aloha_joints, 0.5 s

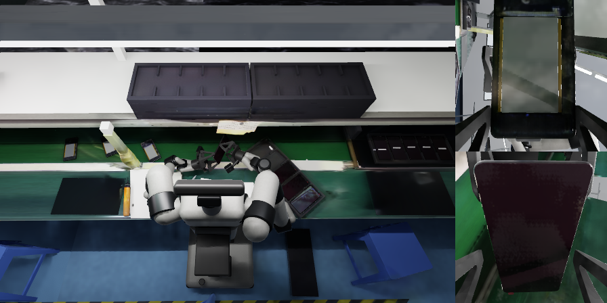R joints 21 29 -6 -118 -82 -46 -13, 406 -36 167, 51 78 -36, 15 34 93, 89. L joints 2 19 -10 -73 51 74 -80, 361 13 159, 16 -93 34, 16 37 92, 77. Camera -199 -39 1317, 46 -1 -89, -1 -100 1
[0.032, 0.328, -0.175, -1.278, 0.896, 1.283, -1.389, 0.86, 0.365, 0.503, -0.098, -2.058, -1.426, -0.808, -0.225, 0.99]

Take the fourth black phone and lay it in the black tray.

[0.035, 0.329, -0.172, -1.281, 0.903, 1.277, -1.370, 0.72, 0.342, 0.470, -0.124, -2.021, -1.460, -0.799, -0.214, 0.71]
